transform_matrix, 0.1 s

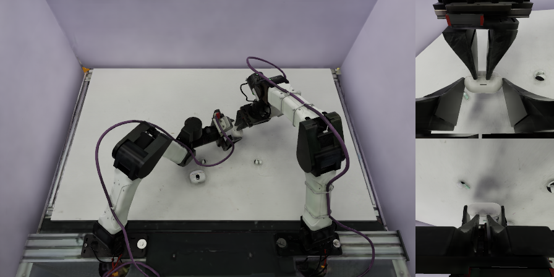R 399 -109 91, 13 19 -97, -91 -36 -19, 12. L 394 -95 74, 39 -92 -6, -91 -37 -18, 68. Camera -169 6 949, 52 0 -86, -1 -100 -1
right matrix: 0.390 -0.911 0.130 0.399 -0.912 -0.364 0.190 -0.109 -0.126 -0.192 -0.973 0.091; gripper: 0.012
left matrix: -0.143 -0.911 0.388 0.394 -0.126 -0.372 -0.920 -0.095 0.982 -0.180 -0.062 0.074; gripper: 0.068

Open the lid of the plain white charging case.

right matrix: 0.380 -0.915 0.133 0.402 -0.919 -0.358 0.164 -0.114 -0.103 -0.185 -0.977 0.089
left matrix: -0.164 -0.910 0.381 0.395 -0.112 -0.366 -0.924 -0.096 0.980 -0.194 -0.042 0.081; gripper: 0.027
